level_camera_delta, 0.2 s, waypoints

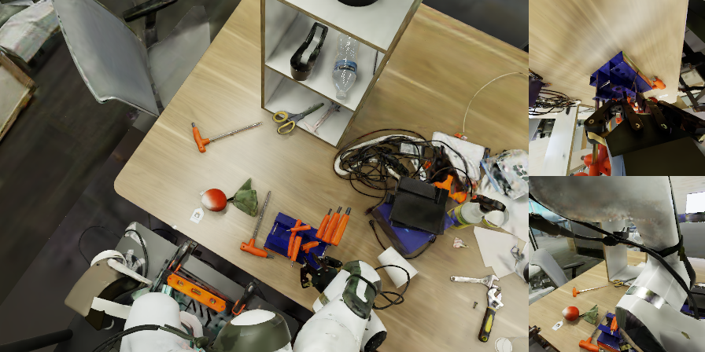R 145 1249 68, -34 74 59, -91 -10 -41, 22. Camera 1345, 1 97 26, 100 -1 0

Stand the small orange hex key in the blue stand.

R509473495500500500498
